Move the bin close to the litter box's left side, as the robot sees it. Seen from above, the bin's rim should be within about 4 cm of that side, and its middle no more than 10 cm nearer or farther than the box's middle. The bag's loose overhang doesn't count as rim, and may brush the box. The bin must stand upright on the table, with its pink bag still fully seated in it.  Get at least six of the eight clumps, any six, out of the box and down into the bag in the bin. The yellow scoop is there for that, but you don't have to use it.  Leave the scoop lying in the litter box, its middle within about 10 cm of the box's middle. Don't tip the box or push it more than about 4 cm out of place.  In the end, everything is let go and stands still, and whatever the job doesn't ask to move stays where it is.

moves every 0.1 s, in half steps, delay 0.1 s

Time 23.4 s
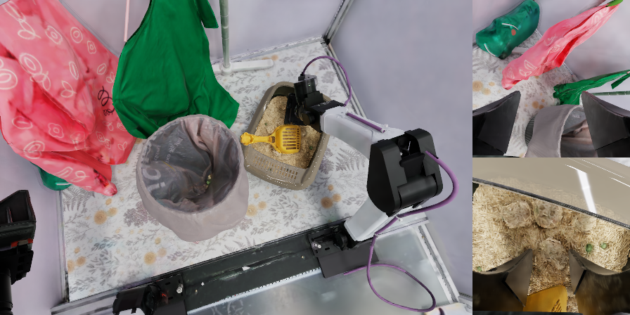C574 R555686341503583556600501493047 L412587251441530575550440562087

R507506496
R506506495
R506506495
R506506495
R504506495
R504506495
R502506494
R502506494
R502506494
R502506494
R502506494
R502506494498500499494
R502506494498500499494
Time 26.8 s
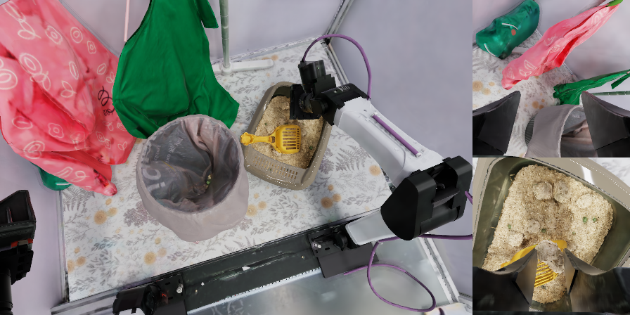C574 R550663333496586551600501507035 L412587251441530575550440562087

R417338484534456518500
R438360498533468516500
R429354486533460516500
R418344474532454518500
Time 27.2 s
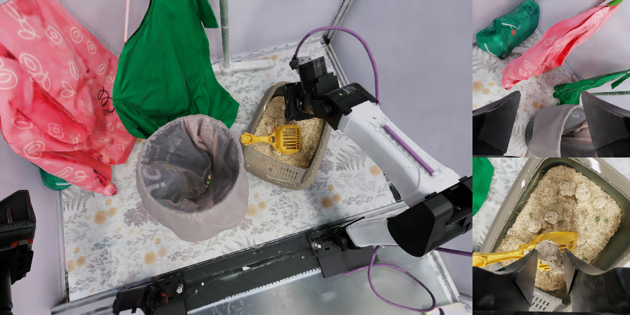C574 R543652329484583553597504523035 L412587251441530575550440562087

R429358479530460517500
R421340473534454520500
R442368483530466517500
R433356472532460520500
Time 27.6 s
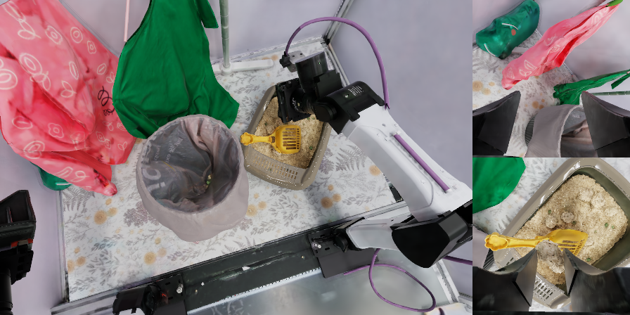C574 R535642325473580553592506539035 L412587251441530575550440562087

R421340462534452520500
R432352468532460520500
R423336459533454522500
R445368467530466519500
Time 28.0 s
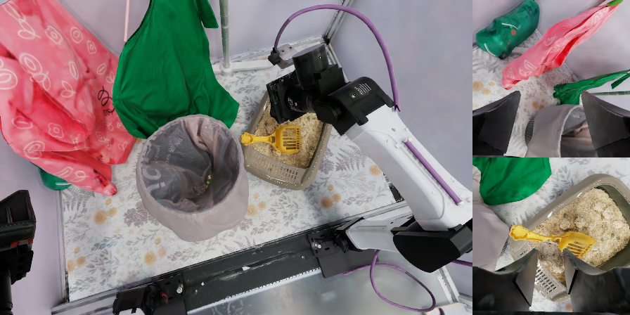C574 R527632321461577551584507554035 L412587251441530575550440562087

R434358456529460521500
R417350442531452522500
R429362450529460521500
R415354442531454524500
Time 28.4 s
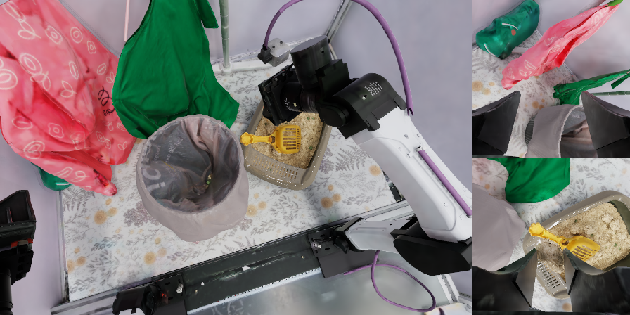C574 R519621316450572548574507567035 L412587251441530575550440562087

R419382441523460519500
R415386435524460517500
R409392434523462519500
R434412447520470516500
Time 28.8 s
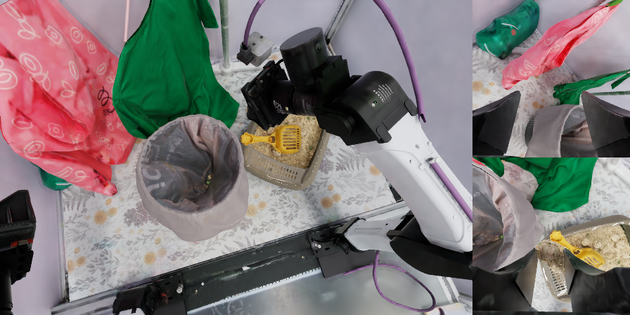C574 R508610308439567543561506579035 L412587251441530575550440562087

R436420450518476516500
R430424448518478518500
R418420438520476518500
R432422449520482518500
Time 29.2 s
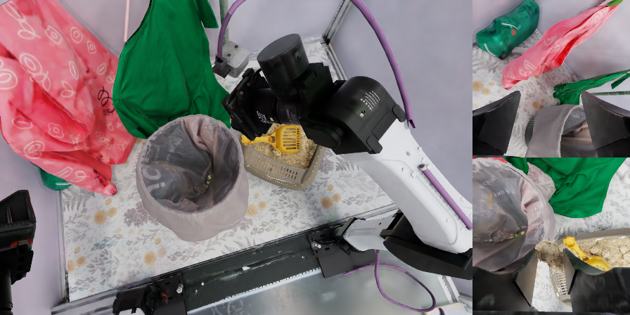C574 R499608301434566536552505585035 L412587251441530575550440562087

R435430452520486518500
R434440456518490518500
R423446448515490519500
R429442458515492521500
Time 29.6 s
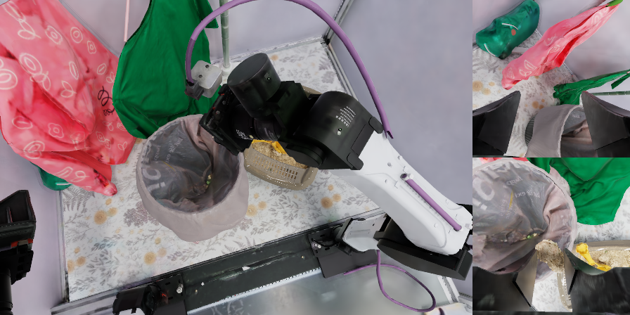C574 R489608293432567531544503590035 L412587251441530575550440562087

R433454466513494518500
R435460473513496518500
R429470467514496517500
R436464471513496518500
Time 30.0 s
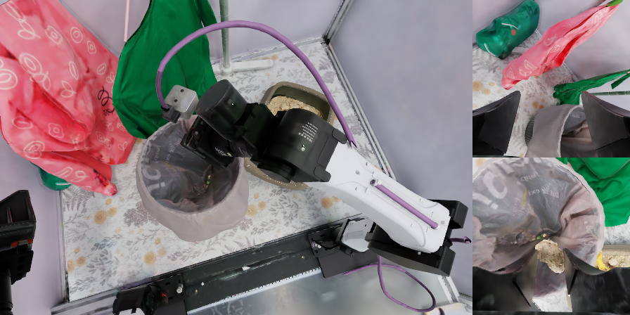C574 R482614286434570527540502592035 L412587251441530575550440562087

R448480478510498515500
R459498490507500510500
R463518491505500506500
R461512491505498506500
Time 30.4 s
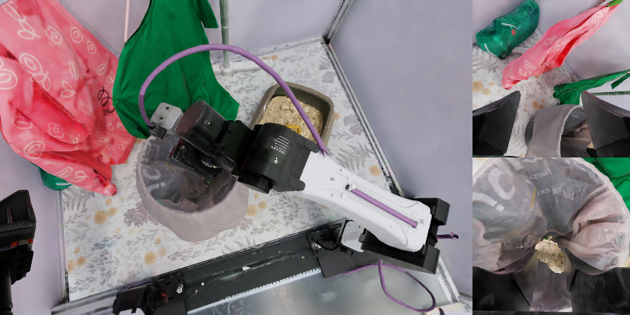C574 R478621283437573526539501592035 L412587251441530575550440562087

R463518491503498505500
R468520495503498505500
R472530496501498502500
R472516496503498505500
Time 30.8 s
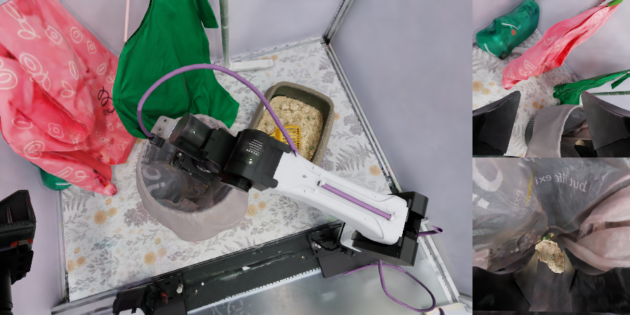C574 R477632282444580522538501592035 L412587251441530575550440562087

R468522497503498503500
R468520497503498503500
R466520496503498503500
R466518496503498505500
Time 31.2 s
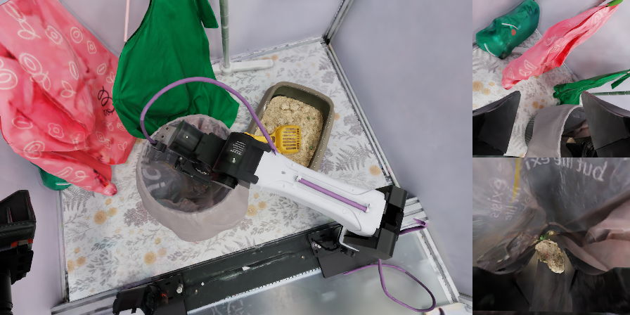C574 R477643282452586519539501592035 L412587251441530575550440562087

R468502497504498507500
R470494497505498510500
R469488499507498512500
R469486499507498512500
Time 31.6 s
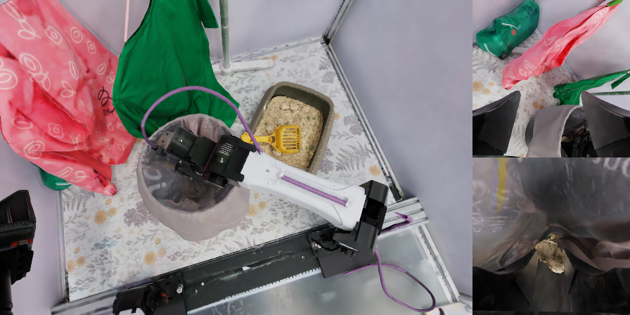C574 R477650281457589516538502592035 L412587251441530575550440562087

R471486500507498510500
R471486500505498510500
R471484500507498510500
R471482500507498510500
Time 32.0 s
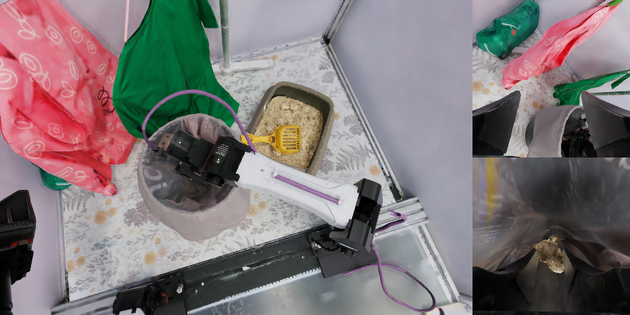C574 R477654281459590515538502592035 L412587251441530575550440562087

R471480500507498512500
R473476500507498512500
R473472500508498515500
R473468500508498515500
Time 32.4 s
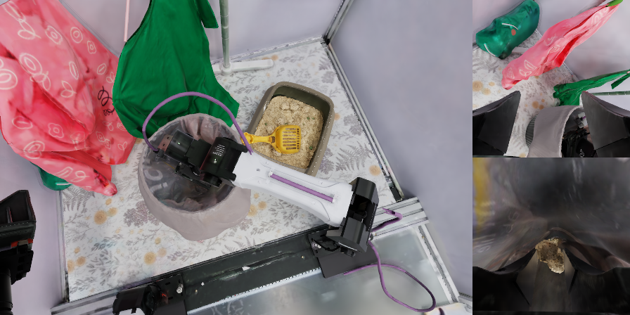C574 R477656281461591515538502592035 L412587251441530575550440562087

R473466500508498515500
R471462500508498515500
R471462500508498515500
R473464500508498515500
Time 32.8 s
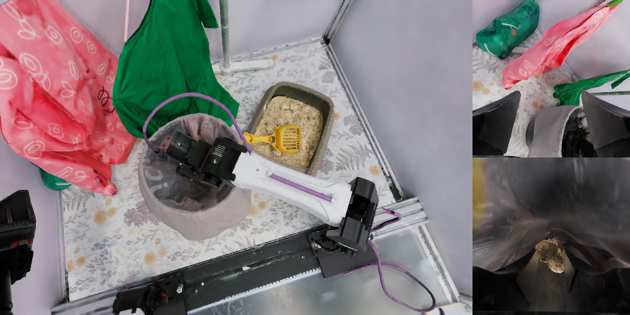C574 R477657281461591515538502592035 L412587251441530575550440562087

R475464501506498514500
R479466502507500512500
R486468504505500510500
R491472504504502507500
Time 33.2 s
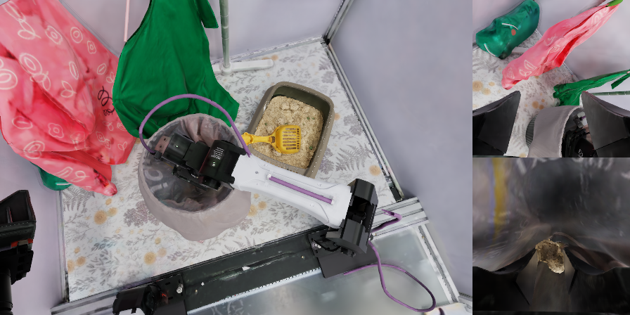C574 R474655281458589516538501593035 L412587251441530575550440562087

R498480501
R502486501
R502490499
R504492499
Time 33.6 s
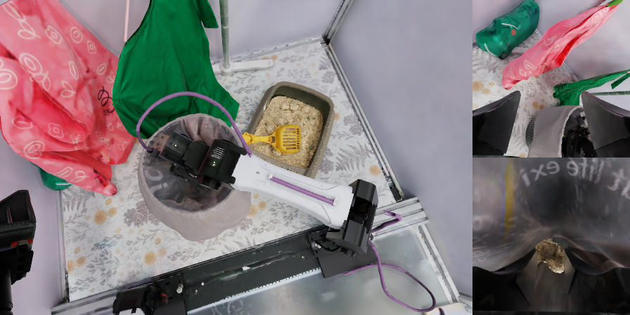C574 R473653281456588518538500592035 L412587251441530575550440562087

R504494499
R502498499
R502502499
R502504499
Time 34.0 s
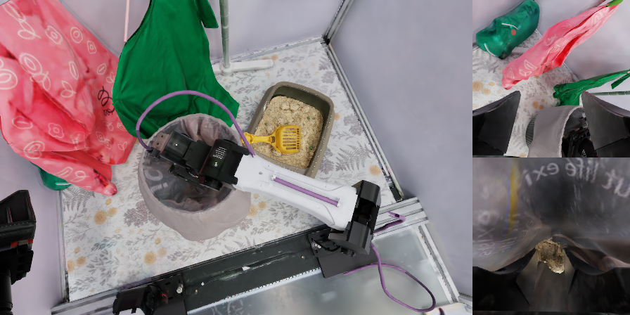C574 R473652281455587518538500592035 L412587251441530575550440562087

R502504499
R502504499
R502504499
R502504499
R502504499
R502504499
R502504499498500499514
R502504499498500499506
R501504498
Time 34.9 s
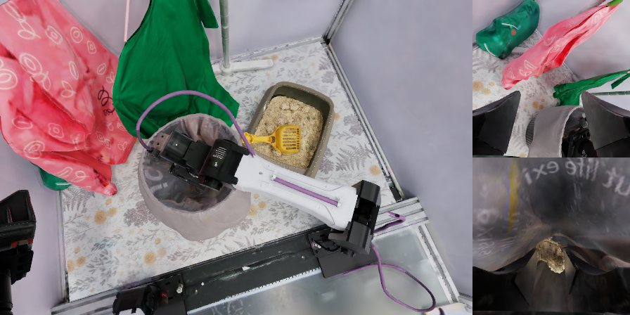C574 R473652281455587518538501592040 L412587251441530575550440562087

hold
R500504500
hold
R500504500
R500476500501498504500
R502448501504498509500
R501400502509500519500
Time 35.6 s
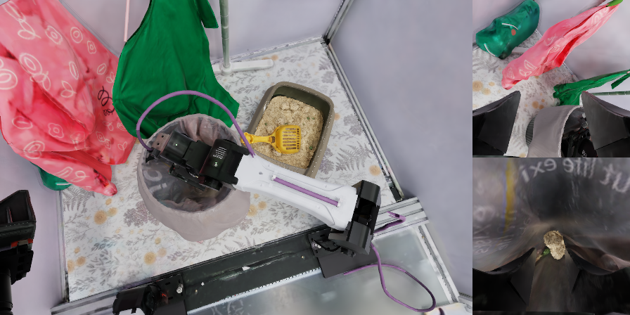C574 R473652281455587518538501592041 L412587251441530575550440562087

R503358505512500529500
R512328510515504534500
R523320515517508534500
R548340529515518527500
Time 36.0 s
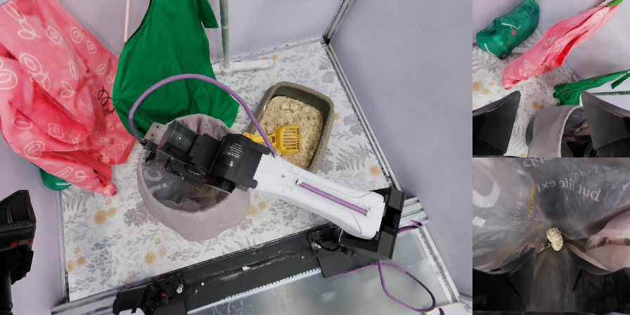C574 R473632281444580523538500592041 L412587251441530575550440562087

R569366543513528520500
R595400565511542512500
R610420580511552505500
R609444578510554503500
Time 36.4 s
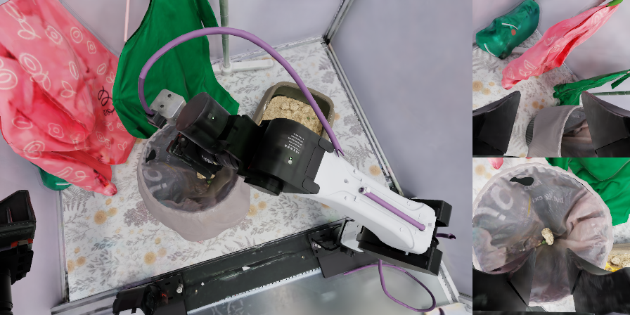C574 R481610286437569535548500588041 L412587251441530575550440562087

R600460571508552500500
R586476561506546500500
R584492560507546498500
R586504563507546498500
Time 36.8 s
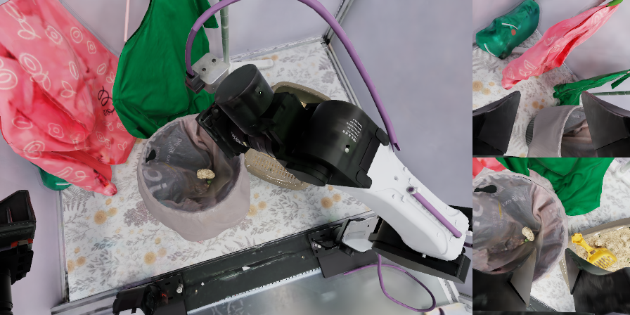C574 R495603295445567551567499574041 L412587251441530575550440562087

R579512559507544498500
R578522562506544500500
R573528565508544500500
R566530565510542503500
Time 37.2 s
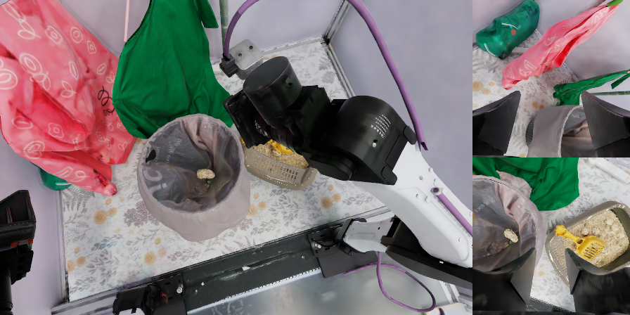C574 R507604301457567561580497560041 L412587251441530575550440562087

R564534567512542503500
R559538567513542506500
R560542566515542506500
R559548567515544506500
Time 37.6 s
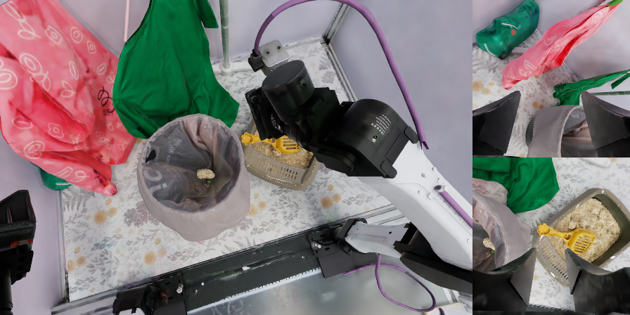C574 R517611307470567568589495545041 L412587251441530575550440562087

R558552567515544506500
R558556567515544506500
R542540556515534506500
R544542555515534504500
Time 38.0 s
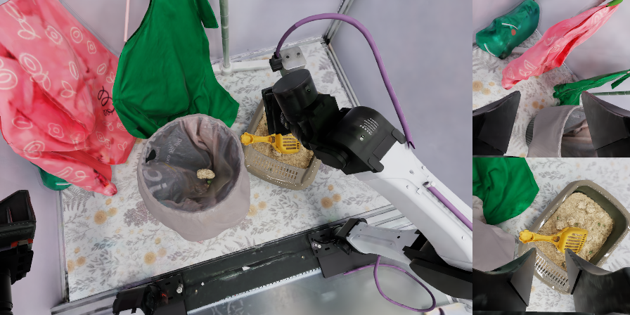C574 R526620313482565574596494528041 L412587251441530575550440562087

R546542555517534505500
R558556557515540504500
R552546551513534504500
R550546550513534504500
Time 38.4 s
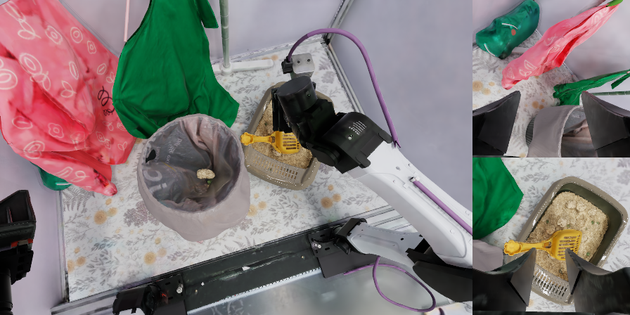C574 R533628318492563577599494514041 L412587251441530575550440562087

R551548553515536504500
R561560555514540502500
R553550547512534501500
R553550547512534501500
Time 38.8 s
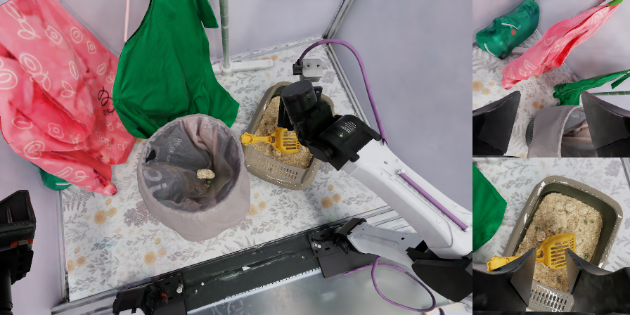C574 R540636323503561579600496500041 L412587251441530575550440562087

R554560549512536501500
R564578552511540499500
R557572546507534498500
R555574545507534498500
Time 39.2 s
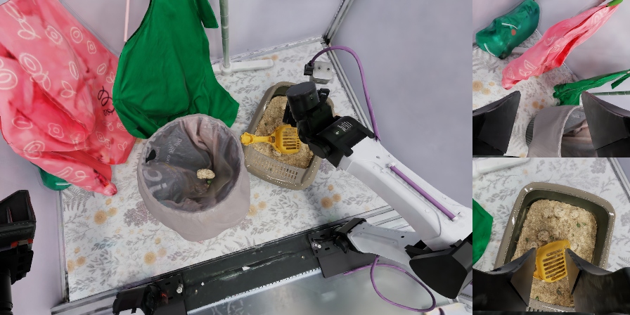C574 R546643328513558580599498486041 L412587251441530575550440562087

R555570545509534498500
R565580548509538498500
R557574540507532496500
R555576539507528496500
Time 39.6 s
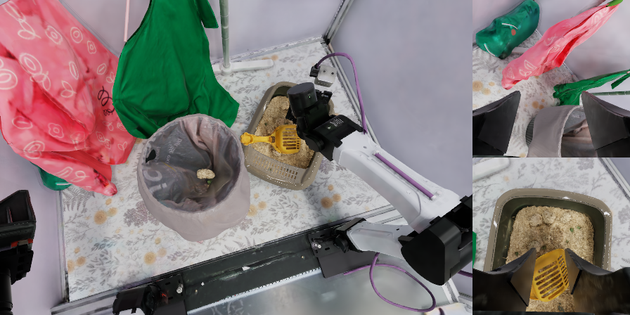C574 R553652333523557579596499473041 L412587251441530575550440562087

R549572539507524496500
R551572540507524496500
R550572536506522495500
R541558524506518495500
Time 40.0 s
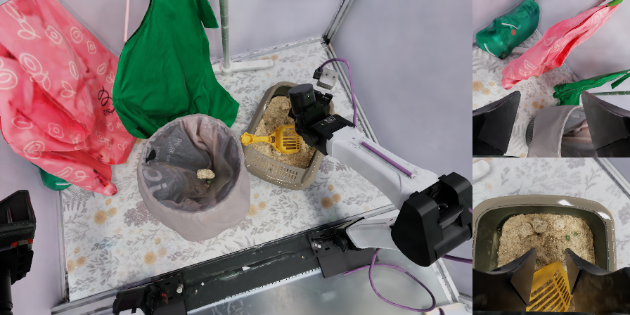C574 R558660338530556577593500464041 L412587251441530575550440562087

R534548520506514495500
R530542517504512495500
R531544515502512494500
R532548511500510494500
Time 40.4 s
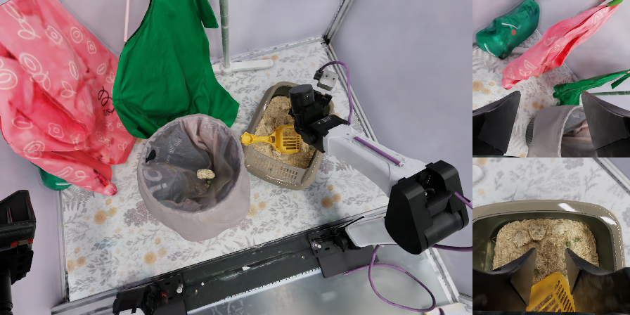C574 R559665341532555577592501461041 L412587251441530575550440562087

R533546510500510494500
R531544507500508494500
R529544507500508494500
R528544504498508493500
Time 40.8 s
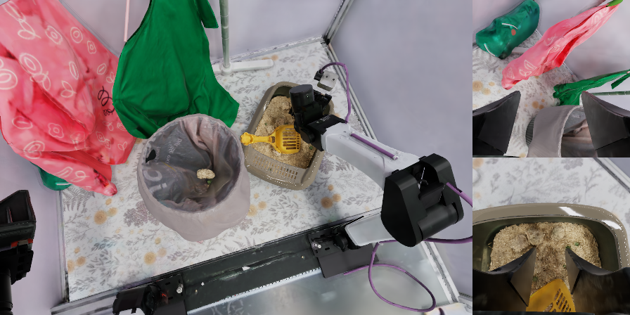C574 R561667343533554577591502460041 L412587251441530575550440562087

R527540502496506493500
R526536497496506493500
R526530497498506493500
R524530497498506493500
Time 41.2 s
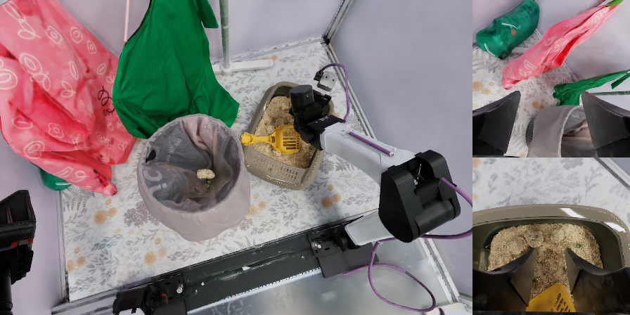C574 R561669344533554577591502459041 L412587251441530575550440562087

R524530495496506493500
R524530495496506493500
R523528494496506493500
R518518495498504493500
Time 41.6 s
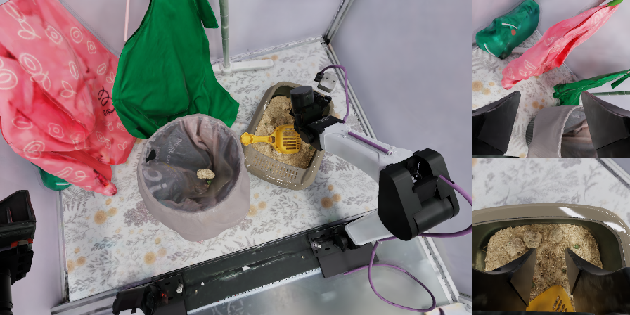C574 R562671344535554577591501458041 L412587251441530575550440562087

R509504498
R503496503
R501494504
R499496502
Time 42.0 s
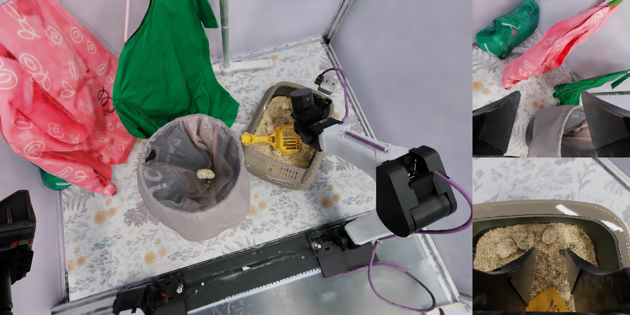C574 R564673343537554576590499457041 L412587251441530575550440562087

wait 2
R502512507
R504526514
R507542519
R508548521
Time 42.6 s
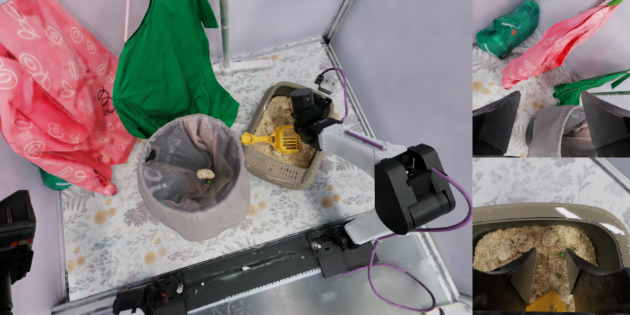C574 R565674344538553576590499456041 L412587251441530575550440562087

R505542520
R501534517
R496524513501496504500
R495522511501494504500
